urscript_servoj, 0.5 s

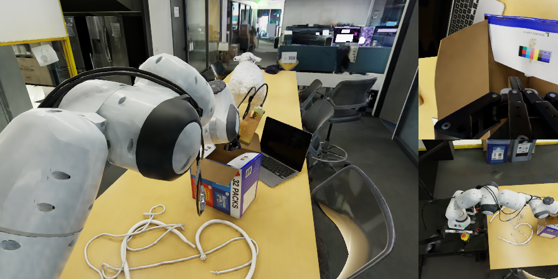R joints -17 40 12 -85 -23 158 -68, 843 -118 252, 56 -13 -82, -79 21 -57, 0. Camera -7 -272 706, 85 27 -44, 30 -95 -1
servoj([-0.3047, 0.6930, 0.2016, -1.4794, -0.4057, 2.7638, -1.1791])
rq_move(254)

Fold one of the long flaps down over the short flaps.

servoj([-0.3082, 0.6865, 0.2274, -1.4297, -0.3969, 3.0395, -1.1501])
